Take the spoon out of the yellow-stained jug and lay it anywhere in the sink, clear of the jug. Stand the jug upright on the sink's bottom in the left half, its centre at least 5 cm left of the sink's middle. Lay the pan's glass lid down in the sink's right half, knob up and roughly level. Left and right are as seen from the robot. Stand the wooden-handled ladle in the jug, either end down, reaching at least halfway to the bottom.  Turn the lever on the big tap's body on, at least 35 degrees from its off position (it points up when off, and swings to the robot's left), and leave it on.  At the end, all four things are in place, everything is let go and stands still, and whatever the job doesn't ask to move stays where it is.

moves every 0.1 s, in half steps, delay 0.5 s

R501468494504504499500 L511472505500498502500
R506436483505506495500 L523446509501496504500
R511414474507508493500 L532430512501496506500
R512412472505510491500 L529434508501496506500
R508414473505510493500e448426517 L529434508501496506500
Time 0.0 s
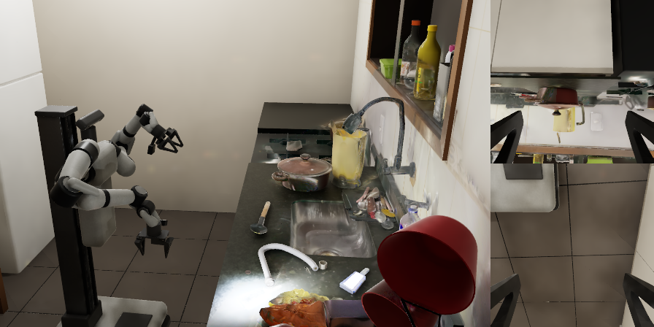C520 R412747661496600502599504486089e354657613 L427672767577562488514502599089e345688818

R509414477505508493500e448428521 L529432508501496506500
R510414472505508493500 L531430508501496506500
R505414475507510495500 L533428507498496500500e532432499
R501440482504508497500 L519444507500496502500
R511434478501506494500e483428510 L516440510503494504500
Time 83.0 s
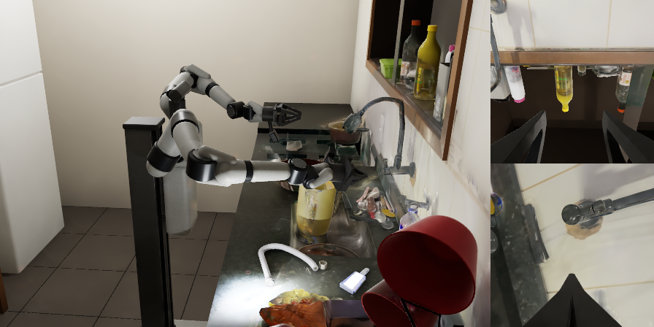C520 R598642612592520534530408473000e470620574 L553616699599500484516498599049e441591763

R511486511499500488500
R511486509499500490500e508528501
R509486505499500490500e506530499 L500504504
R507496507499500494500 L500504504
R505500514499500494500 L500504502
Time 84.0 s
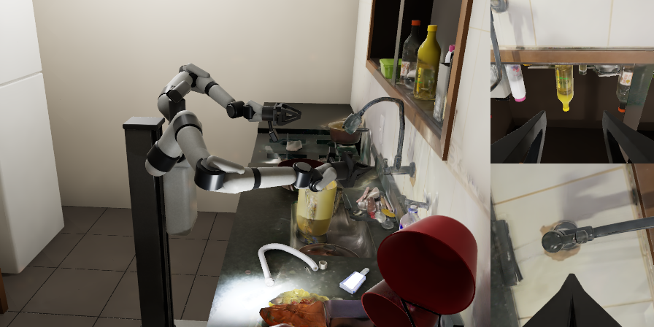C520 R602638618594504535512403477000e475628576 L553615699599500484516498599049e440590762

R504492496e500512498
R503492494
hold
hold
hold
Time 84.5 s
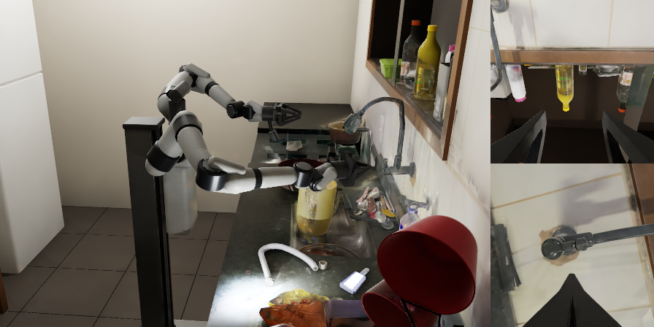C520 R602638620593502536511403478000e476628577 L553615699599500484516499599049e440590762

R531502505
R561500506
R547500506
R540498514
R550496515
R548496522
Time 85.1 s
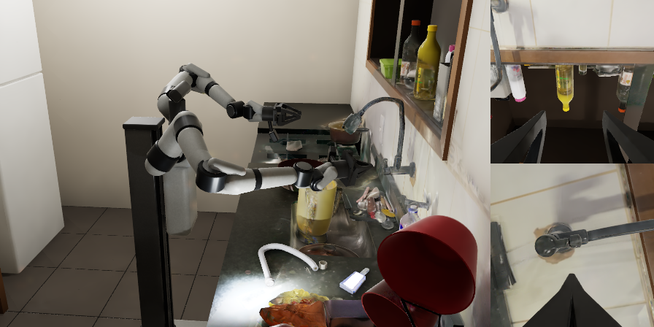C520 R604637619594501534509403478000e477630577 L553616699599500484516499599049e440590762

R531494535
R514492541
R504488542
R500498544e507514509
R497502553e509516511
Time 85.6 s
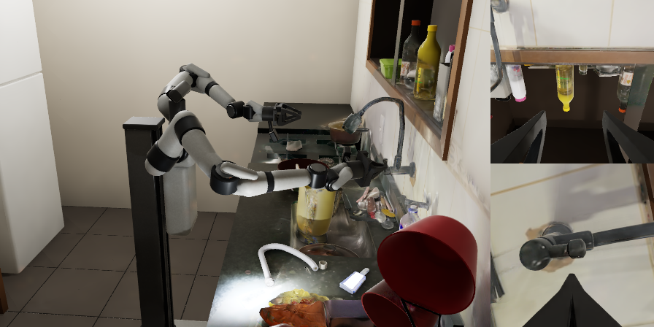C520 R616638619594502533510403478000e486634585 L553616698599500484516499599049e440590762

R484504548502494500500
R473504529
R452504505
R438514480
R431518468498502502525
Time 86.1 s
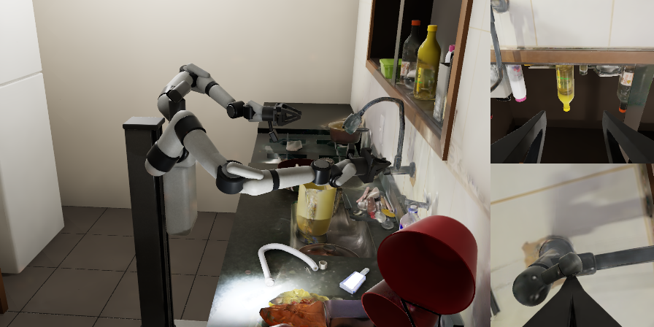C520 R619637626595501532509403478000e489635588 L553616698599500483517499599049e440590762

R430518464498502502525
R435520468498502502520
R460522478e463506471
R468522481498502504526e470512477
R468518481500502504525
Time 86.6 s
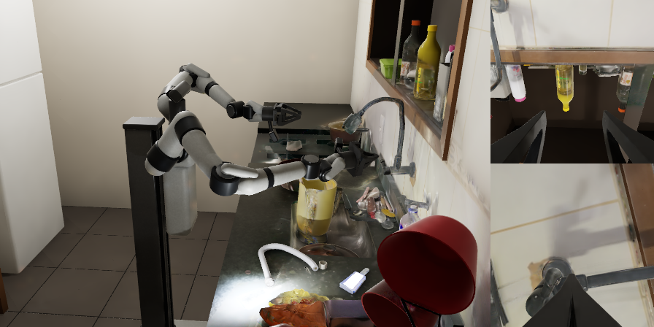C520 R609633632593499536508403477003e484635583 L553616699599500484516499599049e440590762

R468504477498502500514
R474498476
R478496482
R483504486
R485508487e483514490
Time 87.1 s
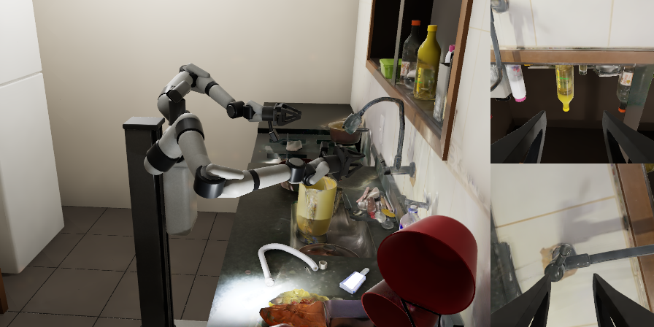C520 R597636628593500536509403477042e474633575 L553616698599500484516499599049e440590762

R487508491e485518491
R489510489
R491510489
R491500489
R491500489
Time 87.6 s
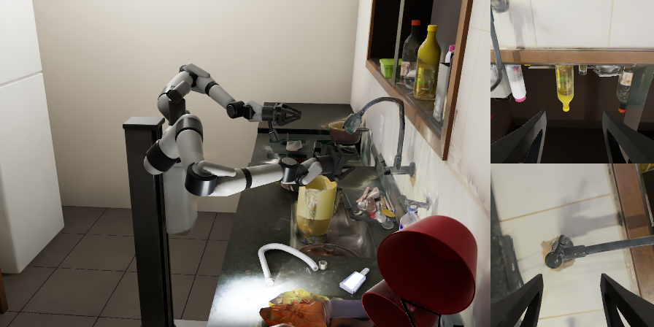C520 R591635625593500536508403478049e469630571 L553616699599500484516499599049e440590762

R495502490e491512495
R499502492e496514496
R499506494
R500508498
R500506498
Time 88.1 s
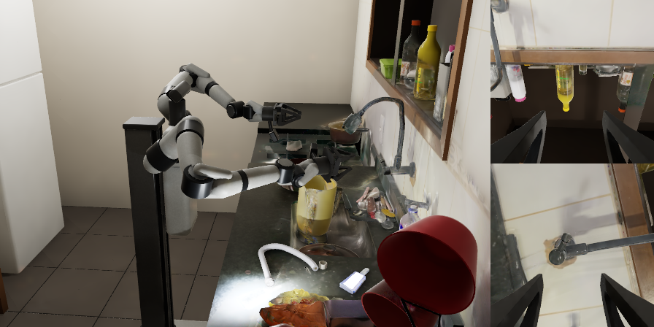C520 R588636624593501536509403478049e466631570 L553616699599500484516499599049e440590762

R500506498
R500506498
R500504498
R500504498
R500504500
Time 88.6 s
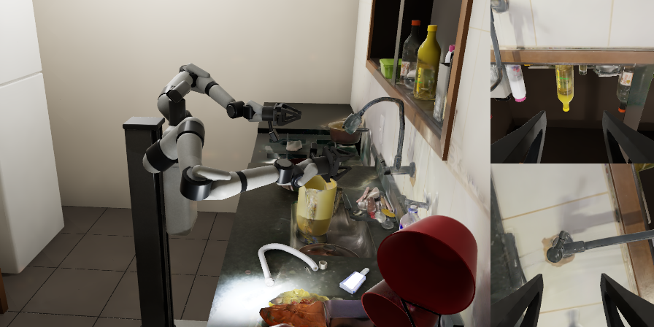C520 R588635623594500535508403477049e465632569 L553616699599500484516499599049e440590762

hold
hold
hold
hold
hold
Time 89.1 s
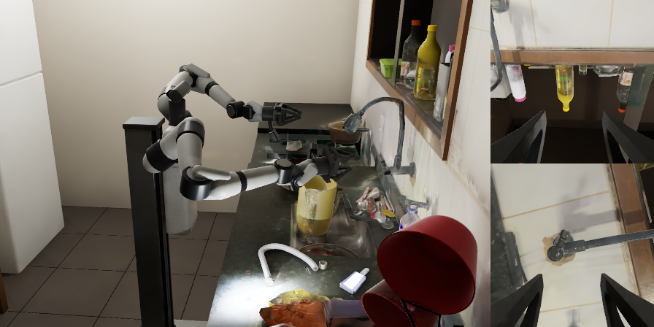C520 R588635623594500535508403477050e465632569 L553616699599500484516499599049e440590762

hold
hold
hold
hold
hold
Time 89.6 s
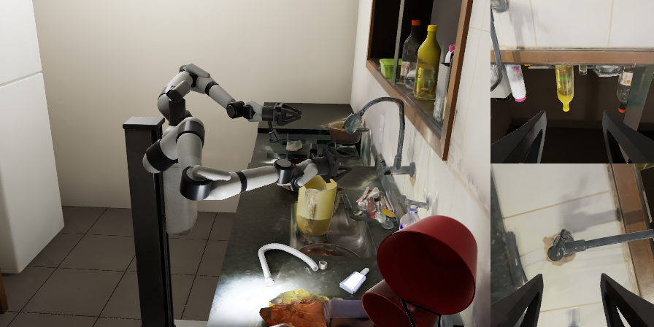C520 R588635623594500535509403478050e465632569 L553616699599500484516499599049e440590762

done
